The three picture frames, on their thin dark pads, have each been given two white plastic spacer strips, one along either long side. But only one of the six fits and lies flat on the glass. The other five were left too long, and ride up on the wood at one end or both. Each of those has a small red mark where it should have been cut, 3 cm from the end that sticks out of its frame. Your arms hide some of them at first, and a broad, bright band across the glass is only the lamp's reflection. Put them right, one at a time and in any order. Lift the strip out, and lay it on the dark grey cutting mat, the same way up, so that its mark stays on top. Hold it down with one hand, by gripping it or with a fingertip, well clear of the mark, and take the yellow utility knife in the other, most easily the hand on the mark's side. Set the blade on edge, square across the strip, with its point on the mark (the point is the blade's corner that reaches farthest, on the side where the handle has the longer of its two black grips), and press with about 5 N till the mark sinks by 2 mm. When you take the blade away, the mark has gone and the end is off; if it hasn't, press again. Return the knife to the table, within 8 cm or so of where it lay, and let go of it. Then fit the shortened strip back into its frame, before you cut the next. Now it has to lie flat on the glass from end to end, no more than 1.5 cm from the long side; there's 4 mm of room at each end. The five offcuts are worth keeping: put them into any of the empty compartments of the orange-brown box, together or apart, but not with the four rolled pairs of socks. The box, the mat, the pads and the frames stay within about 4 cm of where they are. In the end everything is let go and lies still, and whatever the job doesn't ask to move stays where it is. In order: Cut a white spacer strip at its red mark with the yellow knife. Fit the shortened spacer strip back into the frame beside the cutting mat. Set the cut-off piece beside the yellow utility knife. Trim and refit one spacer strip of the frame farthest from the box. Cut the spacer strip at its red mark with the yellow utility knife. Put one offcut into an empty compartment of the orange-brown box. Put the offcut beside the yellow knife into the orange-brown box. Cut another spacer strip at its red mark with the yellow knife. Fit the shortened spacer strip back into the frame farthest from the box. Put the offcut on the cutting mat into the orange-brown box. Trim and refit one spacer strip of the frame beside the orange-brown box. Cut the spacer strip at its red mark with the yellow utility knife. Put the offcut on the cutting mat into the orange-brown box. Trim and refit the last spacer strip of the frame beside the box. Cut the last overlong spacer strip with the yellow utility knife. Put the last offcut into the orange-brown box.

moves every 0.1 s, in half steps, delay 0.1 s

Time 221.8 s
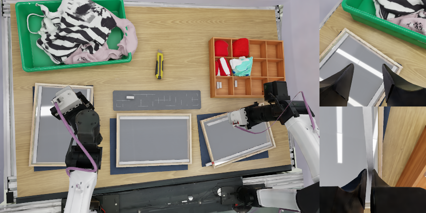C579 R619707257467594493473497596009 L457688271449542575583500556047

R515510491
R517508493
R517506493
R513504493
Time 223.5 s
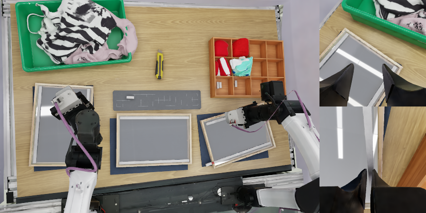C579 R620710258472596493473499596009 L457688271449542575583500556047

R496512500
R496510498
R496510496
R498510496
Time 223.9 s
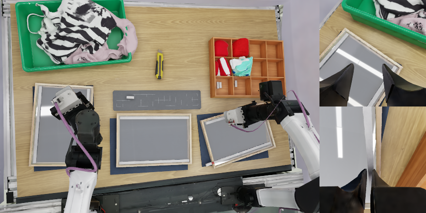C579 R620710258473596494473498596009 L457688271449542575583500556047

R496510496
R496510496
R498508496
R498508496
R498506498
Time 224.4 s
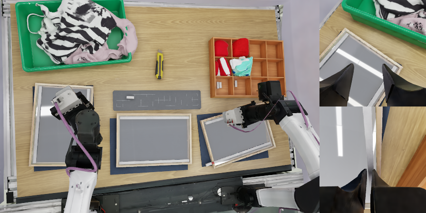C579 R620711258475597494472499596009 L457688271449542575583500556047

R498504498
R498502498
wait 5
R498500498500500502514
R498500498500502502511
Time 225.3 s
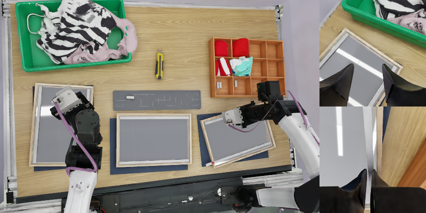C579 R620711258475597494472499596009 L457688271449542575583500556047

R498500498500500500510
R498496506
R497496508
R497496508
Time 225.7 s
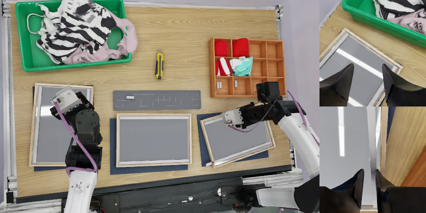C579 R620712257475597492473501596019 L457688271449542575583500556047

R499496508
R499496508
R500496506
R500496506
R500496506
R500496506
R500496504
R500496504
R500494504
R500492504
R498482504
R498474506
R495454510
R493436510502502502500
R477424510502504506500
R461418507501504508500
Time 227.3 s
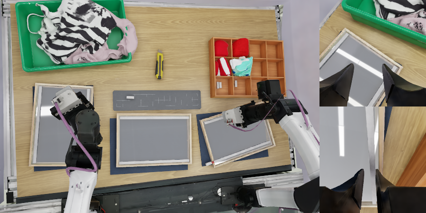C579 R618708259474596493472499596019 L457688271449542575583500556047

R430422495493508516500
R407430486487510521500
R381444488482516527513
R364462489480518533513
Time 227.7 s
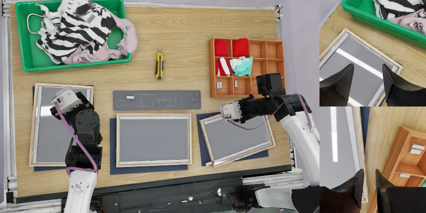C579 R606697264467594498472493596021 L457688271449542575583500556047

R352482492476522534510
R348496496473522536500
R345500507477524537500
R342496517483526539500
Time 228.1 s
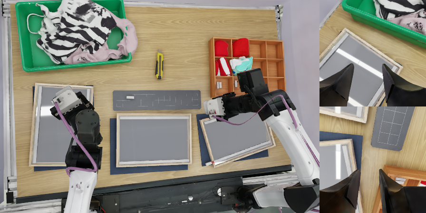C579 R583694264451587493477495597032 L457688271449542575583500556047

R342494523485526541500
R340492529489526541500
R337490535491524543500
R335490537491524543500
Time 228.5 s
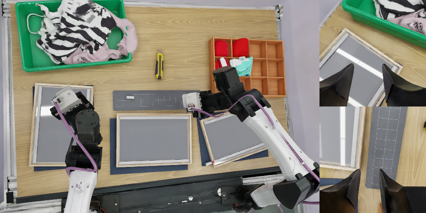C579 R558695265436577492485497599032 L457688271449542575583500556047

R333490541493522542500
R333492545495522542500
R339496545498520536500
R347500544498518532500
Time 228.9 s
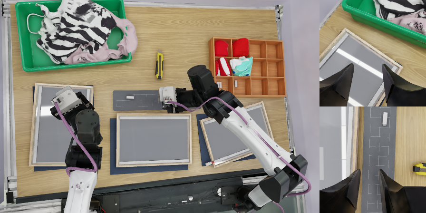C579 R534696268423564495492499600032 L457688271449542575583500556047

R371506543498516526500
R393512541500514522500
R429516537501514514500
R454518535501512508500
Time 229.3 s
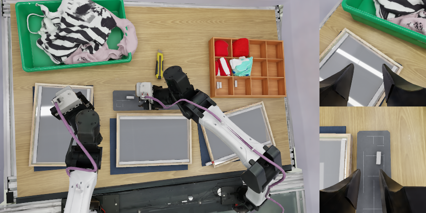C579 R513700270417555496496500600032 L457688271449542575583500556047

R476510532502510504500
R488506531504510502500
R496502528504510502500
R500500524504508502500
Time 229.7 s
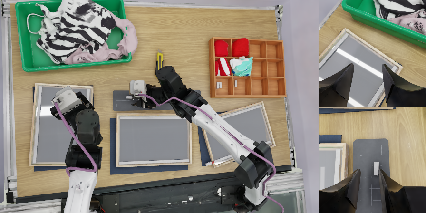C579 R509703271415553497497501600032 L457688271449542575583500556047

R502502522504508500500
R503504520504508498500
R505506520502508498500
R505506520502508498500
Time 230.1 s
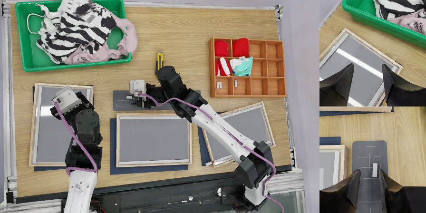C579 R509702272415552498498500600032 L457688271449542575583500556047

R505506518502506498500
R505506516502506498500
R503502512
R503496510
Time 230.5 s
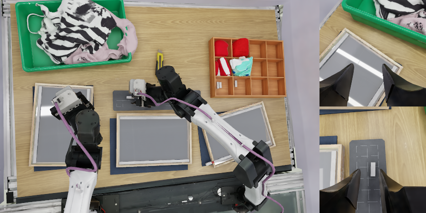C579 R509703273415553500500500600032 L457688271449542575583500556047

R501494508
R500494504
R500494502
hold
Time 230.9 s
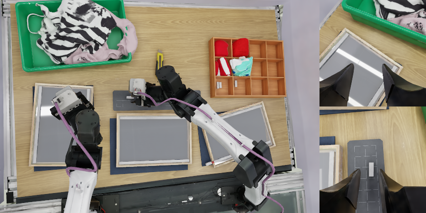C579 R509703273415553501501499600032 L457688271449542575583500556047

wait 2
R498508498
R496518498500502500500
R496520498
R498528498
R502538496
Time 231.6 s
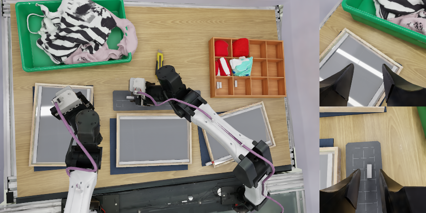C579 R508702275414552503501497600032 L457688271449542575583500556047

R504544494494502498500
R507548492494502496500
R507548490494502496500
R507546490494502496500
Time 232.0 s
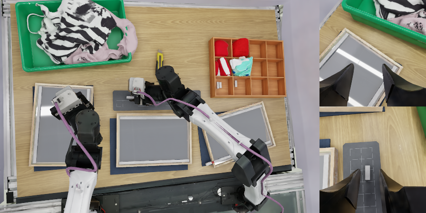C579 R507705275414551503502497600032 L457688271449542575583500556047

R507540490496502496500
R507534490496500496500
R507530490496500496500
R507528490496500496500
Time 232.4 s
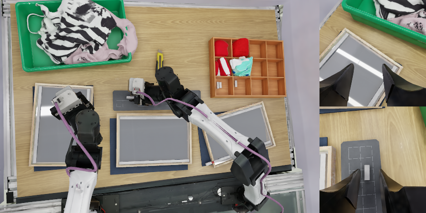C579 R507707275414551504503497600032 L457688271449542575583500556047

R507526488496500496500
R507526488496500496500
R507524490494500496500
R505516492
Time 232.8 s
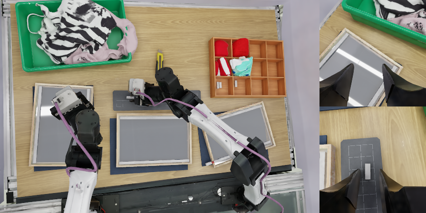C579 R508709275415552503503498600032 L457688271449542575583500556047

R502508496
hold
hold
hold
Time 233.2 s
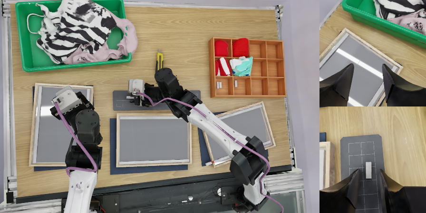C579 R508710274415553503503499600032 L457688271449542575583500556047

R500500498500500500469
R500500498500500500469
R500498498500500500480
R500498498500500500493
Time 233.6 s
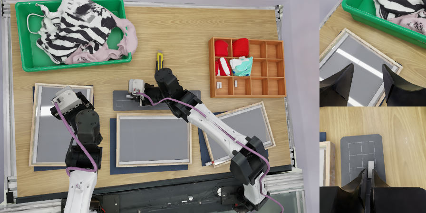C579 R508710274415553503503499600009 L457688271449542575583500556047

R500498498500500500493
R500498498500500500493
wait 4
R500492498 L510500505500502500500
R500486498 L519502509500504500500
R508470501 L543506521500510500500
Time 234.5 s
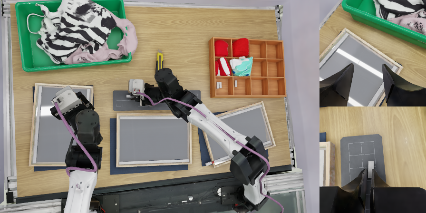C579 R508710274415552503503500600009 L457688271449542575583500556047

R512456501500502498493 L564506532500516498500
R538440503500512496493 L597504549502524498500
R564424508500520494493 L616496564506528498500
R601418519501536492493 L633488577510532497500
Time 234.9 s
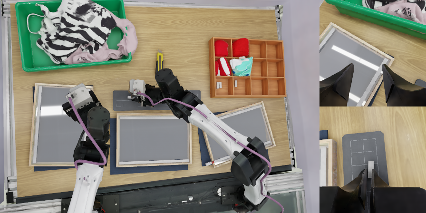C579 R511710272417555503504502600009 L467693273455545577587503548047

R622412534505548490493 L641488582510534497500
R655424549503562488493 L641486582510534495500
R670438558503570484493 L645484582510534495500
R677450554501574484493 L649484582508538495500
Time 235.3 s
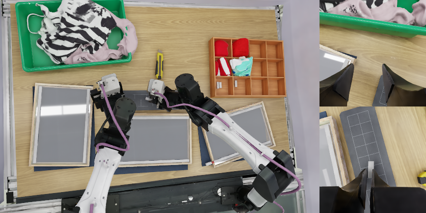C579 R529703272424562518525503597009 L488696284469545584594503533047

R679454552499576484493 L653482581506540494500
R679458546497576484493 L655484579506540496500
R681458544495574484493 L655486577504540496500
R686462541491574485493 L652498571504538496500
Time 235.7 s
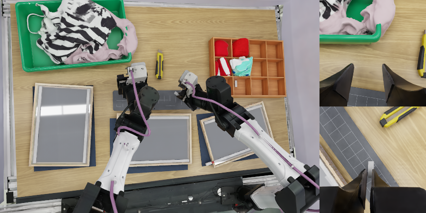C579 R556700278440570540557502582009 L509696295485544589599501516047

R688466535489574485493 L644508564502534498500
R690470529485576485493 L623522550500528500500
R689472523483576487493 L605528543500522500500
R687472519483572489493 L576528529498516500500
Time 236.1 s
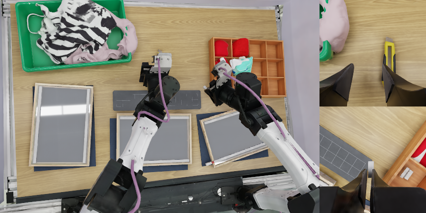C579 R584697283463576553582501557009 L529700305498543590600500502047

R687466521483570491493 L557526522500510498500
R685456527486564493493 L537514513500508498500
R680450530490558493493 L527504510502506496500
R663466527490548495493 L523490510504506496500
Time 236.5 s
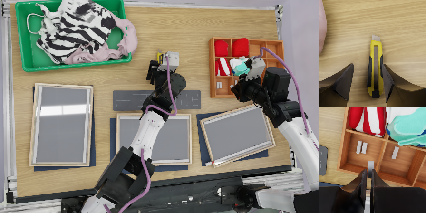C579 R612695285485583553597501525009 L535707307500545589600502499047

R647490520488538495493 L521482511504506494500
R615522516488524497493 L521480509504506494500
R591542514492514497493 L521482509504506494500
R559556518496506498493 L521482509504506494500
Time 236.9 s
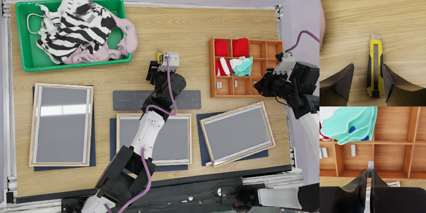C579 R634695288497586551600501505008 L535707307500545589600502498047

R536564525 L521480509504506494500
R520564525 L519482509504504496500
R514564523504496498493 L516486507504504496500
R514540525508498499493 L510494503
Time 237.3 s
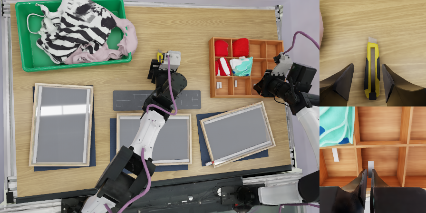C579 R639705288498588547600501502008 L537705308503544590600500497047

R514522527510498497493 L504504498
R514506525510498497517 L500506498
R515500521508498499517 L498506498
R515500517506498498516 L496504498
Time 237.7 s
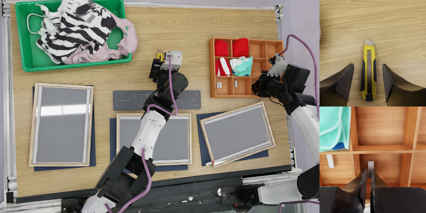C579 R639709289498587549600501503016 L538705309504543590600499496047

R513502515 L498502498
R511502513 L498502498
R511502513
R509502511 L498502498
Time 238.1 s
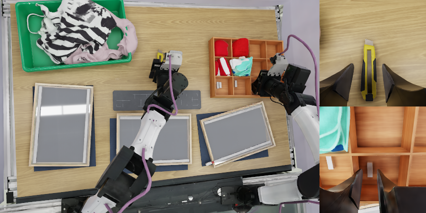C579 R639709290498587550600500503024 L538705309504543590600499496047

R507498509 L498502498
R505494508
R501492508 L498502498
R501492508 L498502498
